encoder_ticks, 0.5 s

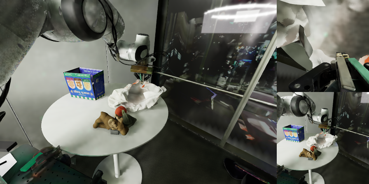R joints 0 44 -4 -75 10 134 -18, 813 -29 182, 27 7 -96, -17 99 3, 1. Camera 36 -313 500, 83 34 -44, 39 -92 4
2046,2544,2002,1200,2164,3574,1841,1

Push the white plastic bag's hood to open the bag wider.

2013,2692,2017,1425,2172,3608,1831,0
